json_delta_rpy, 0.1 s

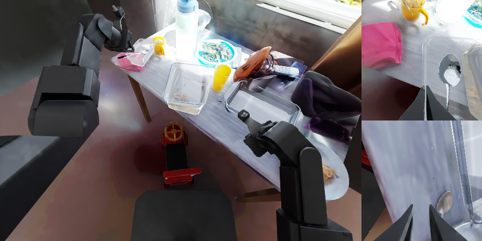R 421 -239 77, 36 -10 -93, 54 -78 30, 21. L 778 221 184, 49 -36 -80, -36 -91 19, 1. Base. Camera 217 23 562, 50 -1 -86, -1 -100 1

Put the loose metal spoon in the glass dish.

{"right": {"position": {"x": 1.7, "y": 7.9, "z": 6.8}, "rotation": {"roll": 7.1, "pitch": 0.8, "yaw": -2.2}, "grip": 0.22}, "left": {"position": {"x": 0.8, "y": -0.1, "z": 1.4}, "rotation": {"roll": -0.1, "pitch": -0.2, "yaw": 0.0}, "grip": 0.00}}
